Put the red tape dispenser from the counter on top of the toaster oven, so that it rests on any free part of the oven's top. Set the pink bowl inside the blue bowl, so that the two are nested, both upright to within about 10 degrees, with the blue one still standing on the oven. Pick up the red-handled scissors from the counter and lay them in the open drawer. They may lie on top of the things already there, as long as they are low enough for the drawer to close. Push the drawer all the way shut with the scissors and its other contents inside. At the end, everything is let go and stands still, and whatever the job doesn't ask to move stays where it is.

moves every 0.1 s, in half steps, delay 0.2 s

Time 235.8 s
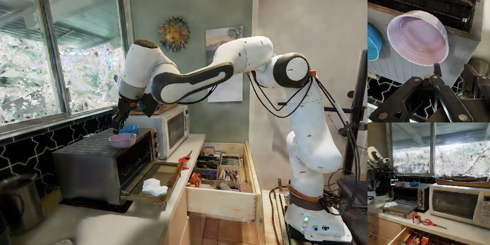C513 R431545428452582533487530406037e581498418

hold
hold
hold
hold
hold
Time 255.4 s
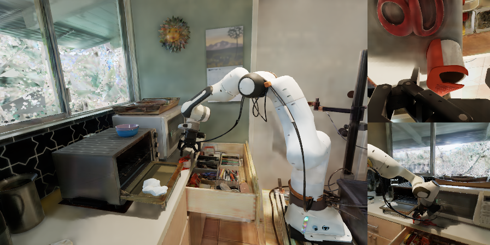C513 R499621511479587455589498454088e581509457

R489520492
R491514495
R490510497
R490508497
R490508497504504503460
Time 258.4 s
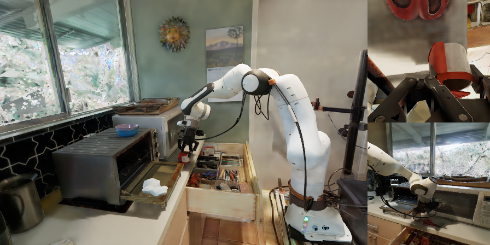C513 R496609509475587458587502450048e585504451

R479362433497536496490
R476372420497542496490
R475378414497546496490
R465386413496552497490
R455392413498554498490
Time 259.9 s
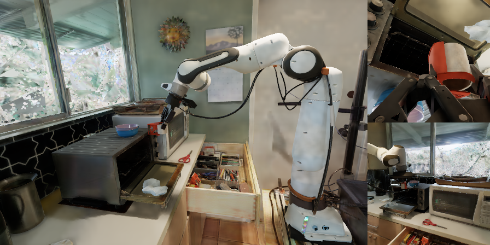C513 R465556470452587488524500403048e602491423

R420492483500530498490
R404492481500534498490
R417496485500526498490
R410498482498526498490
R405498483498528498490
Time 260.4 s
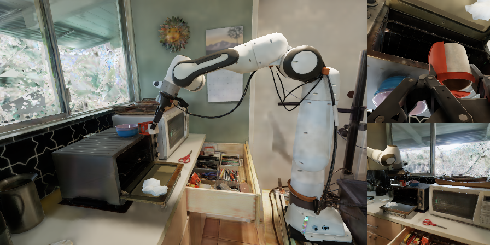C513 R455554463451587496508500400048e598492423

R399498482500530500490
R390500475500532500490
R387502473498534500490
R396502480498530500490
R394506480498530500490
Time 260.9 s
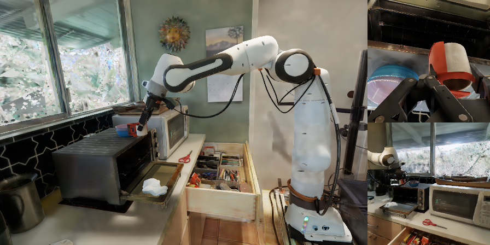C513 R443553456452588504492500400048e590494425

R396508480498532498490
R415510489500526498490
R419512489501526496490
R426514496501524496490
R434514499501524496490
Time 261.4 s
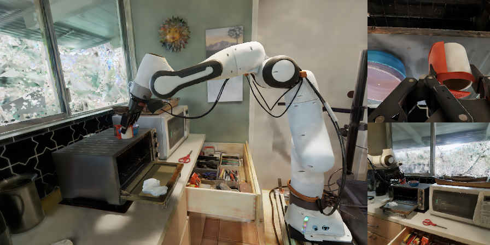C513 R429554449451587510478499403048e579499427

R439520502501520496490
R447524505501518496490
R455524508503516496490
R462524511503514496490
R470524514503512494490
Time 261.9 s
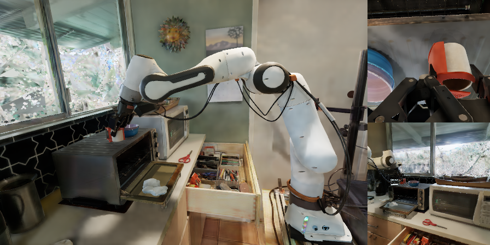C513 R420556445452587514468498405048e571504427

R478526515503510494490
R483526518505508495490
R485528518504508497490
R487526518504508497490
R488520517504506497490
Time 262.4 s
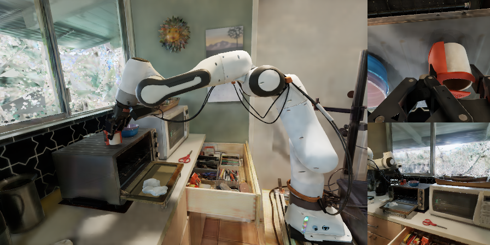C513 R418558445453587515466498406048e568506427

R488516517504506499490
R488514517504506499490
R488512517504506499490
R488512515504506499534
R486512512502504498534
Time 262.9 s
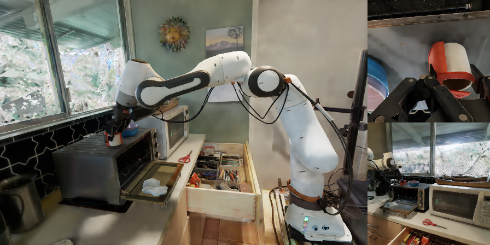C513 R418560446454587515466498406048e568506427

R489508507502502498534
R491504505500502498526
R498500502500502498517
R502500500500500498507
R504498501
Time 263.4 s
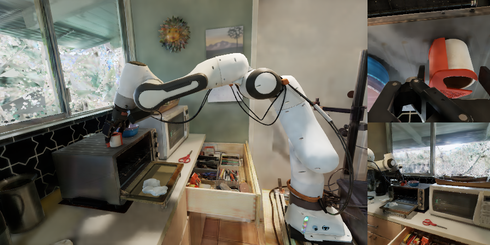C513 R416561447455587517464500407082e566508427

R504500501
R504500501
hold
hold
hold
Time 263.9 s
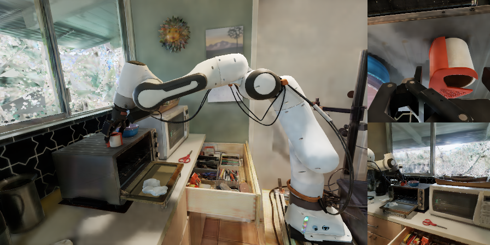C513 R416561447455588518464500407082e566508427

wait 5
R515478496
R527454492500500500500
R551448509496510499500
R573450524492518497500
R588462538490526497500
R594484551486530496500
R595502557486534496500
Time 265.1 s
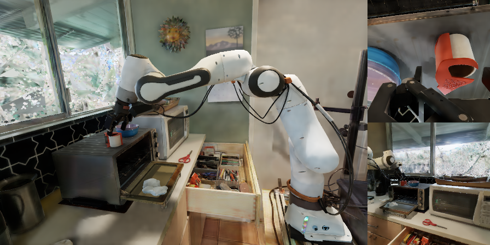C513 R424553452457588520457500410082e571504427

R595516559484534498500
R575516540488528498500
R574520538486528498500
R571520540486530500500
R576524549486534500500
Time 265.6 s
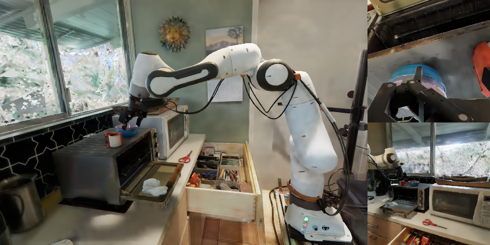C513 R436555463463590522442497418082e578500427

R563518539488526500500
R565520539488528500500
R567522541486530500500
R572526548486534500500
R560520536488526500500
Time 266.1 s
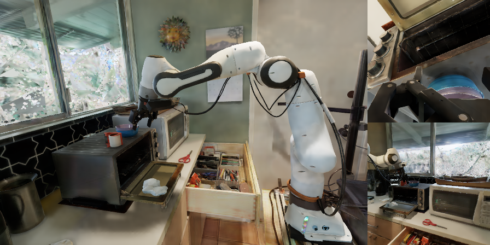C513 R445558473468592523431494428082e582498428

R559522538488528500500
R561524541486530500500
R568530548486534500500
R556524536488528500500
R557526538488528500500
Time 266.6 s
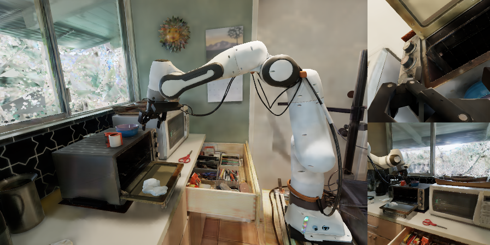C513 R455563484474594523420492441082e585496429

R557528540486530500500
R562534547486534500500
R552526535488528500500
R550530537488528500493
R549532539486530500493
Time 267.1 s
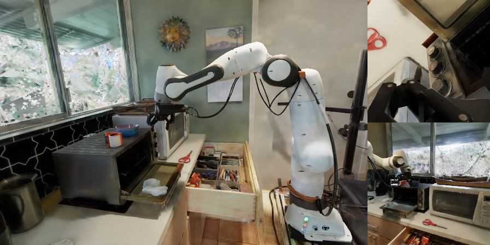C513 R465570496480595522410492457081e587496431

R554538546486534500495
R544532536488528500500
R541538540488530500500
R539542544488532500500
R541550552486536500500
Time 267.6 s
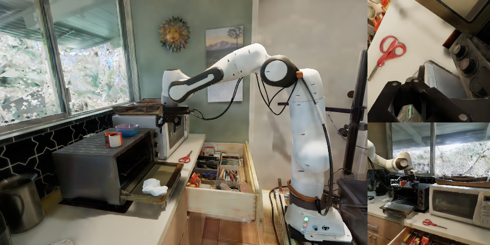C513 R475575505485597520404491472075e587496433

R531542540488528500500
R528546544488530500491
R528548546488532500491
R533554553488536500494
R525542542490528501500
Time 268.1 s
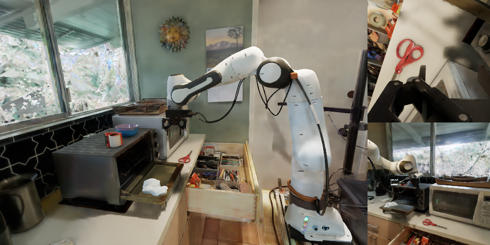C513 R483584515490598517401492489066e586498437

R522544545488530500494
R522546549488532502494
R525552558488536500500
R516544549490528501500
R515546551490530501494
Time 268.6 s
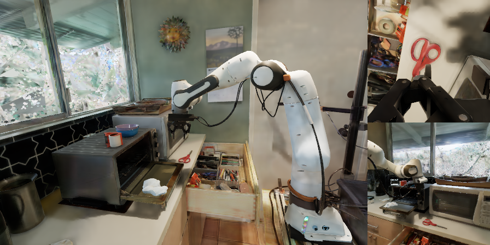C513 R490592524494599514400493505060e584500440

R515550552488532500494
R518556559488536500500
R511546550490528501500
R511546550490528501494
R510544546490528501494
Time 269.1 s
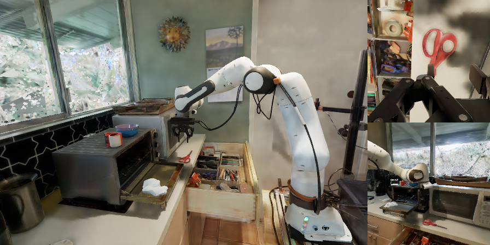C513 R496601534498600509402496521053e580504446

R510542546490528501495
R508538543492526501500
R503532537492522501500
R500526528494520501500
R497520524494518501500
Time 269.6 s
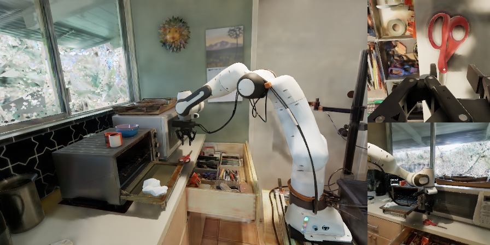C513 R500609542500600505406498534047e576509452

R495516520494516501500
R496516518494516501500
R496514518496514503500
R498516518496514503500
R498516516496514503500
